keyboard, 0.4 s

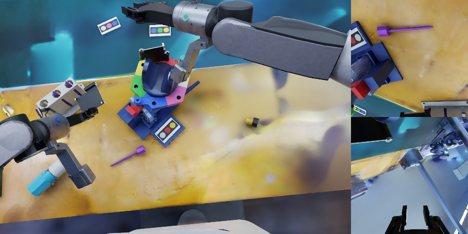R -127 531 390, -80 37 48, -60 -54 -59, 29. L -290 735 195, 12 90 41, -89 28 -35, 37. Camera 854, -6 97 25, 100 6 0

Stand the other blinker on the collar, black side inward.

R> x1 L> d22 r25 w29 i5 l5 x37
